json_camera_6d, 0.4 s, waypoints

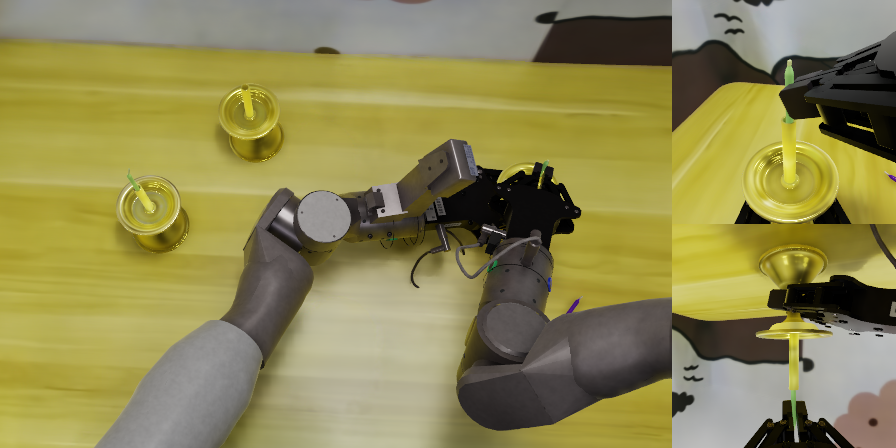R 220 -54 894, 31 -65 69, -94 -33 11, 3. L 225 -28 993, 96 -9 27, 18 93 -33, 30. Camera 971, 0 -33 -94
{"right": {"position": [0.220, -0.054, 0.894], "rotation": [-0.153, 0.687, 0.711, -0.938, -0.326, 0.113], "gripper": 0.003}, "left": {"position": [0.225, -0.028, 0.993], "rotation": [0.224, -0.361, -0.905, 0.183, 0.928, -0.325], "gripper": 0.030}}

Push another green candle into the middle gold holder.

{"right": {"position": [0.219, -0.053, 0.898], "rotation": [-0.150, 0.686, 0.712, -0.939, -0.324, 0.114], "gripper": 0.000}, "left": {"position": [0.224, -0.027, 0.995], "rotation": [0.229, -0.365, -0.902, 0.184, 0.926, -0.328], "gripper": 0.019}}
